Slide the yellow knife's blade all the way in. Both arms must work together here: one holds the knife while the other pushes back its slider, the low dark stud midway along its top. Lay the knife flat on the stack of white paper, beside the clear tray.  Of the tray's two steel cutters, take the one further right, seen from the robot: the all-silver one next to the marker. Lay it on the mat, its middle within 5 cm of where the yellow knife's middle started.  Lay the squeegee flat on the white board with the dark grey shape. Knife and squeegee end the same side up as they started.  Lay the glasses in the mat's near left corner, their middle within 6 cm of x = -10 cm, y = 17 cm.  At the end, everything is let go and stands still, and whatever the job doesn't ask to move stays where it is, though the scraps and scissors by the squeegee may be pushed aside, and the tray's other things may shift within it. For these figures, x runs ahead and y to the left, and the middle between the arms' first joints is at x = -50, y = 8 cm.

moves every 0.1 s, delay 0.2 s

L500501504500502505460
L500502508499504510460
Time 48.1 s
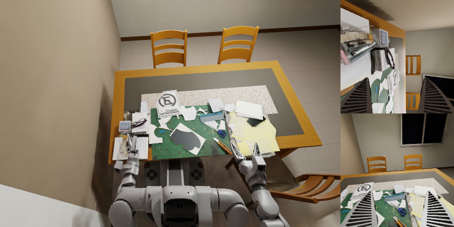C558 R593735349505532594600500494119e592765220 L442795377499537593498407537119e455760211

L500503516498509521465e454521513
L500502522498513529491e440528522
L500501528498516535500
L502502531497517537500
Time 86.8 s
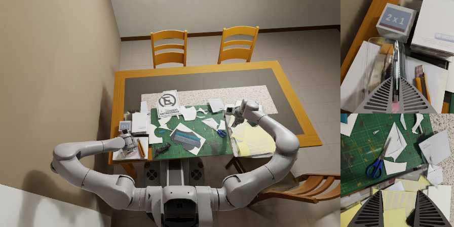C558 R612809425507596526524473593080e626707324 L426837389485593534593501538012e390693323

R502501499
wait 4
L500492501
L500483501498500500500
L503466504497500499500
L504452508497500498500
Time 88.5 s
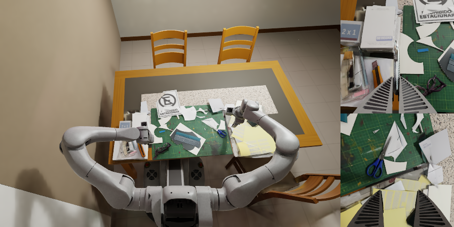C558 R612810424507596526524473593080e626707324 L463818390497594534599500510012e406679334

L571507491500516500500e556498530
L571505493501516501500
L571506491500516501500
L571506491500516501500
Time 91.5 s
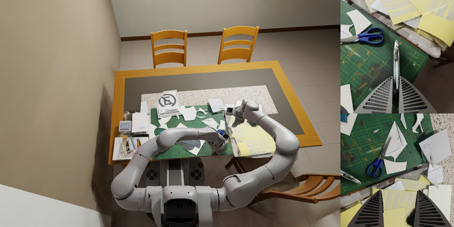C558 R612810424507596526524473593080e626707324 L588841381527593525566501425015e494716346

L496488497e486500510
L493474495e478493516
L486469491
L485463490
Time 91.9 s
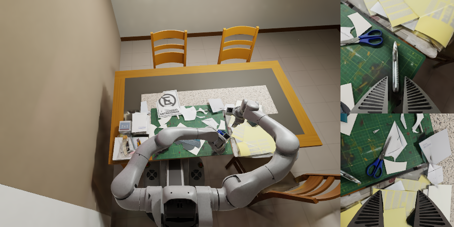C558 R612810424507596526524473593080e626707324 L587837380528593525565501424033e491715348

L486460493
L490469496
L493478499e494471498
L497489500e499478496
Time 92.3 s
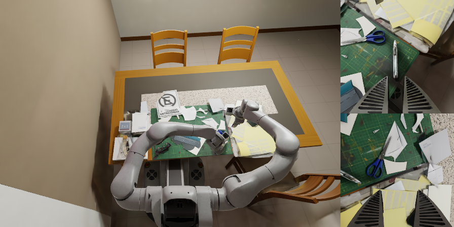C558 R612810424507596526524473593080e626707324 L582824375527593524565501424033e483708353

L500491505
L501497500
hold
hold
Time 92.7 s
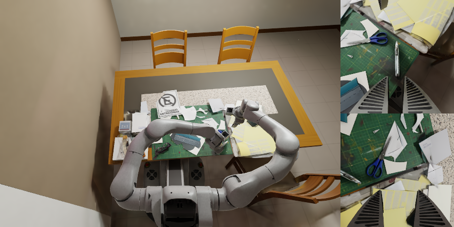C558 R612810424507596526524473593080e626707324 L580820375527593525565501424033e482702353

hold
hold
hold
hold
hold
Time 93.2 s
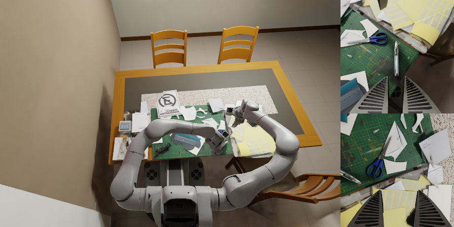C558 R612810424507596526524473593080e626707324 L581820375527593525565501424033e482702353

hold
hold
hold
hold
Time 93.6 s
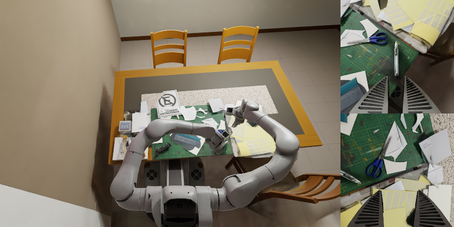C558 R612810424507596526524473593080e626707324 L581820375527593525565501424033e482702353

hold
hold
hold
hold
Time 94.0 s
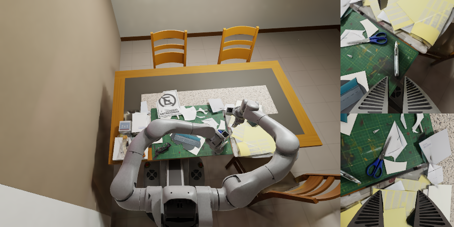C558 R612810424507596526524473593080e626707324 L581820375527593525565501424033e482702353

hold
hold
hold
hold
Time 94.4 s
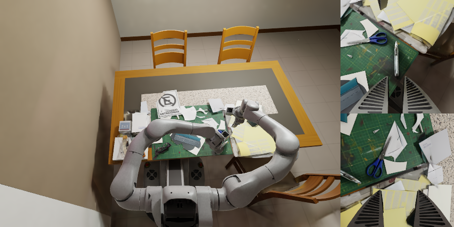C558 R612810424507596526524473593080e626707324 L581820375527593525565501424033e482702353

done
